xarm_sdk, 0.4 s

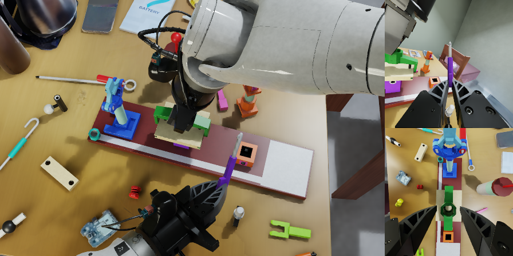R 420 93 162, 5 27 -96, 98 -17 0, 49. L 287 13 154, 73 -65 -21, -56 -74 37, 12. Camera 92 42 834, 40 4 -91, 11 -99 0
right.set_servo_cartesian([420.3, 92.8, 162.5, -179.9, -15.6, 80.0])
right.set_gripper_position(462)
left.set_servo_cartesian([286.9, 13.1, 153.9, 118.9, -64.7, 21.6])
left.set_gripper_position(110)

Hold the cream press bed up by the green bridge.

right.set_servo_cartesian([420.7, 94.4, 151.0, -180.1, -15.5, 80.1])
right.set_gripper_position(471)
left.set_servo_cartesian([286.8, 13.0, 153.9, 119.0, -64.7, 21.6])
left.set_gripper_position(0)
